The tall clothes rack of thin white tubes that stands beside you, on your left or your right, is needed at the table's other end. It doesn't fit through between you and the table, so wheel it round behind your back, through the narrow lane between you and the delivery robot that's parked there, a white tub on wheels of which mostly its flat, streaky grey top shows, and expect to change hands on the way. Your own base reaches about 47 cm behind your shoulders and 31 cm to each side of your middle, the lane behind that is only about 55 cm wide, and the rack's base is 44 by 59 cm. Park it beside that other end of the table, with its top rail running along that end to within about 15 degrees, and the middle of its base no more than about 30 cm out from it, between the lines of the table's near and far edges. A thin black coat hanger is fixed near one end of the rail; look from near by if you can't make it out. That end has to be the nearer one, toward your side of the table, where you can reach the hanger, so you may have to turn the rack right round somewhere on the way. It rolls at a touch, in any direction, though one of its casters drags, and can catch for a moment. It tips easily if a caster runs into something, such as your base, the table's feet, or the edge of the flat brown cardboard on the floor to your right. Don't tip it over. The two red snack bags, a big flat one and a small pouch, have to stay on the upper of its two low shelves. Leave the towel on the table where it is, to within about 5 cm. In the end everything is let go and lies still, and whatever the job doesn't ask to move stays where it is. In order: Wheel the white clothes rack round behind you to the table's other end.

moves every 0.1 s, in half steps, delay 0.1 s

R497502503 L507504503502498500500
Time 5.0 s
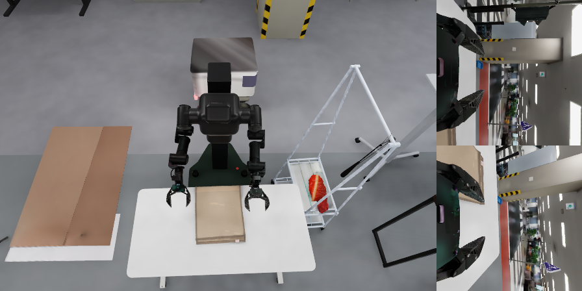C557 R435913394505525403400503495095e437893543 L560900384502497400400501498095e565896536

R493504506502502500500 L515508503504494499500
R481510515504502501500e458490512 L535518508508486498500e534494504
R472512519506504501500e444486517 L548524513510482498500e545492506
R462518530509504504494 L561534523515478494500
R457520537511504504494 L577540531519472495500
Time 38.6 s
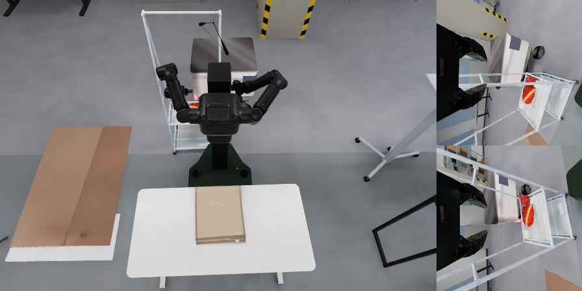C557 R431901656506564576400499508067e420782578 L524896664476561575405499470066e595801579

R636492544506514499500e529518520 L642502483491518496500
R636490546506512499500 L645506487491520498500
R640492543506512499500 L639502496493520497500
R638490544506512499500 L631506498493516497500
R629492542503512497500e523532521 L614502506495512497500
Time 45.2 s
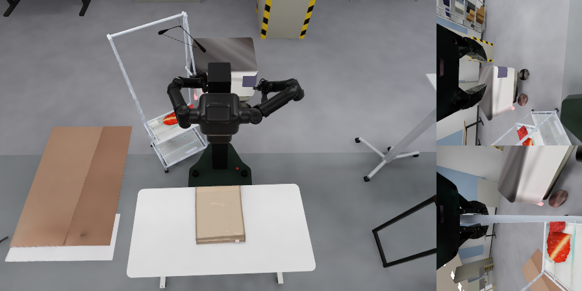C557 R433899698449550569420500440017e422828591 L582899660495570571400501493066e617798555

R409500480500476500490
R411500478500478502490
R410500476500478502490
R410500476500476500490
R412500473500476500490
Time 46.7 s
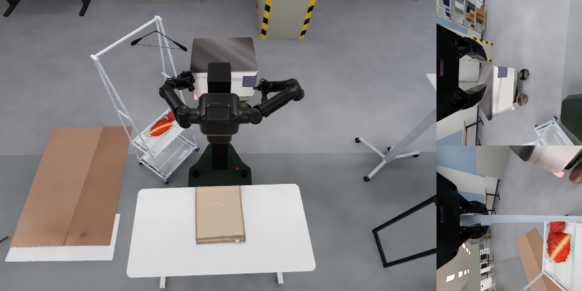C557 R391899686428551547446501416017e410827586 L582899660495570571400501493066e617798555

R490500494
R490500494
R490500494
R490500494
R493500496
R495500497
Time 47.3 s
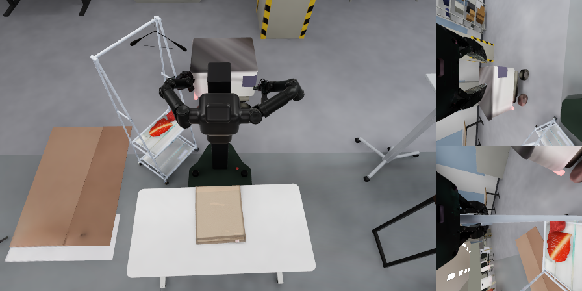C557 R390899685427551546447500415017e410826586 L582899660495570571400501493066e617798555

hold
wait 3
R498500499
R493500497
R484500492500496500490
R476500485500494500490
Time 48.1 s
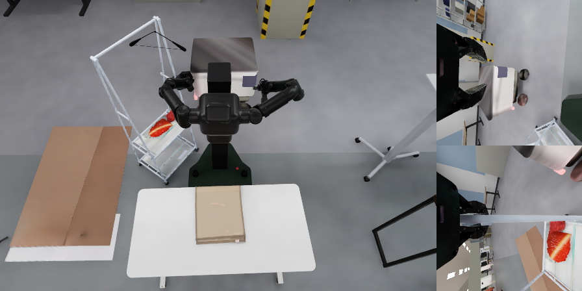C557 R389899685427551545448500415017e409826585 L582899660495570571400501493066e617798555

R464500478502492500490
R457500473500490500490
R447500467500488500490e481488490
R442500464500488500490
R435500460500488502490
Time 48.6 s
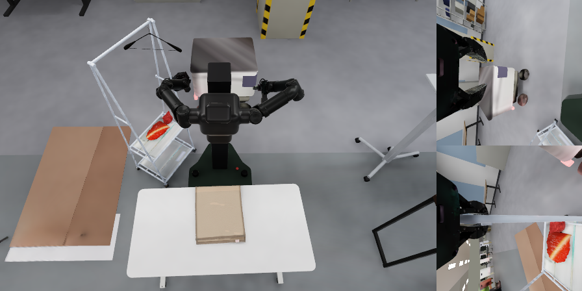C557 R379899678423551539455501411017e405825583 L582899660495570571400501493066e617798555

R430500457500486502490
R430502455500486500490
R432502454500486500490
R432502454500486500490e478484485
R434502454500486500490e482482486
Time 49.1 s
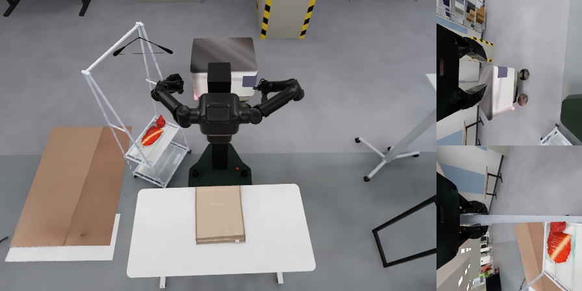C557 R362899667419550530467501406017e397824578 L582899660495570571400501493066e617798555

R433500452498486500490
R431500452498486500490
R431500452500486500490
R432500454500488500490
R434500454500488500490
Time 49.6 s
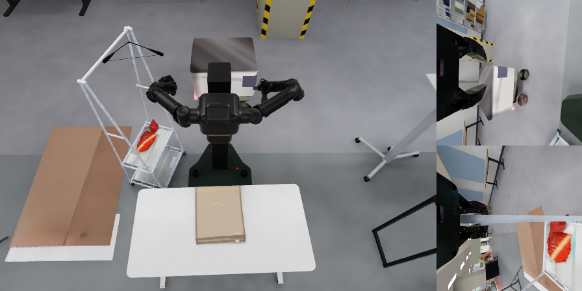C557 R344899655416550519479501402017e391822573 L582899660495571571400501493066e617798555

R434500454500488500490
R434500454500488500490
R431500452500488500490e483492481
R431500452500488500490e486492483
R433500452500488500490
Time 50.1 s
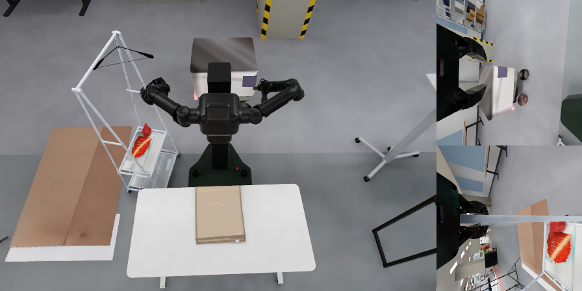C557 R328899643414551509490501401017e386821567 L582899660495570571400501493066e617798555

R433500450500488500490
R433500450500488500490
R436500453500488500490
R441500458500488500490
R451500464500490500490
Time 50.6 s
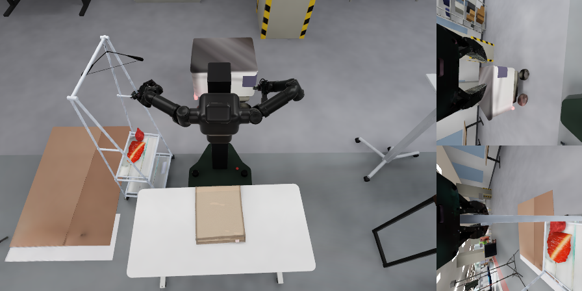C557 R311899631414551500501501400017e382821562 L582899660495570571400501493066e617798555

R456500469500494500490
R465500475500496500490
R471500480500496500490
R483500490
R489500496
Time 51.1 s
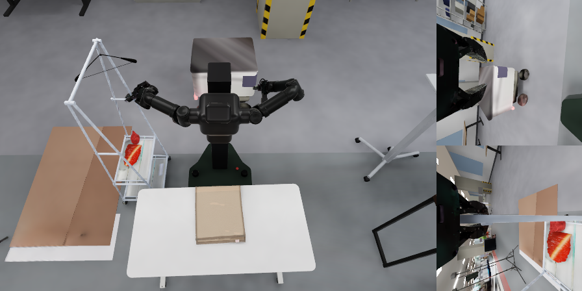C557 R302899624414551494507501400017e380822559 L582899660495570571400501493066e617798555

R494500501
hold
hold
hold
hold
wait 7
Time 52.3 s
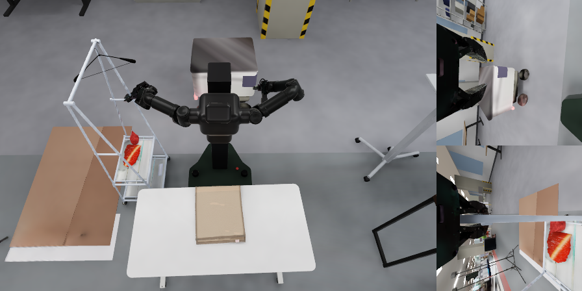C557 R301899623414551494508501400017e379822558 L582899660495570571400501493066e617798555

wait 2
R501500494
R499500488
R498500472
R494502458
R491502436
R492502422500494500490
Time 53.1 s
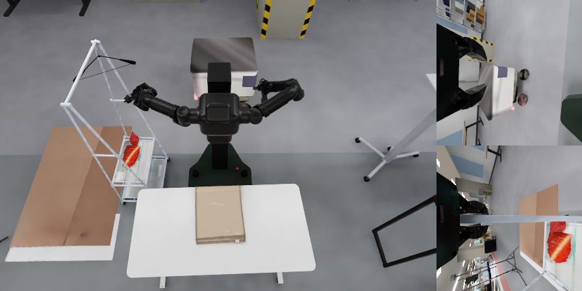C557 R301899620414551497505501400017e376821552 L582899660495570571400501493066e617798555

R491502410500494500490
R492502405500494498490
R493502407501494498490
R496502411501494498490
R500502412501494498490
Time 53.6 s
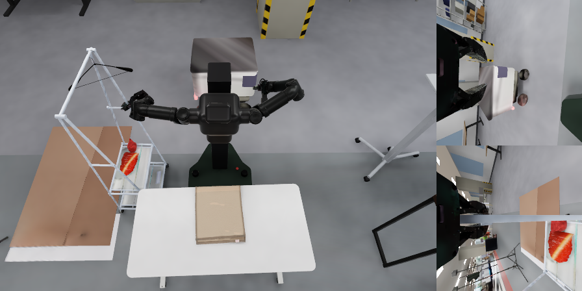C557 R299899599414550495505500400017e370824531 L582899660495571571400501493066e617798555

R500502414503494497490
R501504409503492497490
R501504407503492497490
R503504407501494498490
R503504407
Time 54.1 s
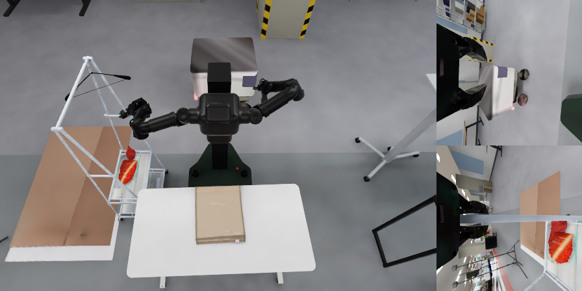C557 R300900579414550495507501400017e371836504 L582899660495571571400501493066e617798555

R503504409
R503504409e524486427
R505504406e525478431
R507504406
R504504404
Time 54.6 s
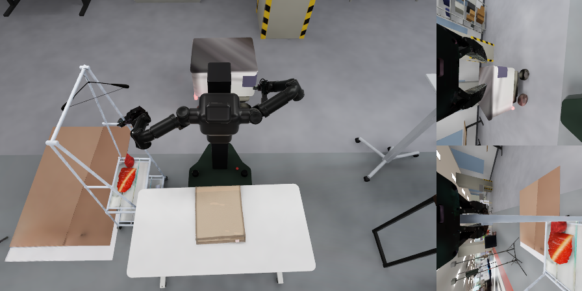C557 R301900559414550495506502400017e377836485 L582899660495571571400501493066e617798555

R504504404
R504504404
R504504404e535464447
R504504404e536460451
R504504404
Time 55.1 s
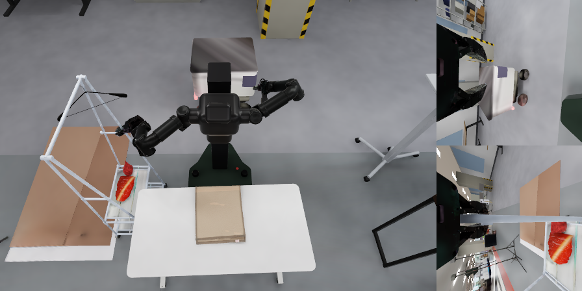C557 R302900538414550495506502400017e387831469 L582899660495571571400501493066e617798555

R504504403
R504506403
R506506402
R506506404e541460466
R507506406e539460472
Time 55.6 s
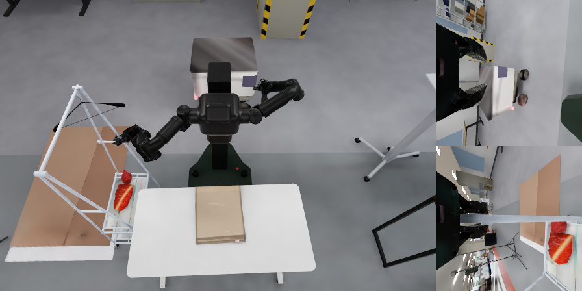C557 R302900518414550496506502400017e397824459 L582899660495571571400501493066e617798555

R508506410
R508506420
R508506428498496499490
R507504441
R507504451
